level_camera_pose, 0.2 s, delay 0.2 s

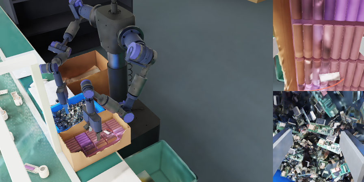R -467 1211 1304, 14 97 -21, -14 23 96, 53. L -253 1188 1063, 0 100 -3, -61 3 80, 90. Camera 1324, 0 63 78, 100 0 0
R383803576514597479486523596053 L437797516500600497439503580090

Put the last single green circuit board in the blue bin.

R380789584512598484474519595040 L436797516
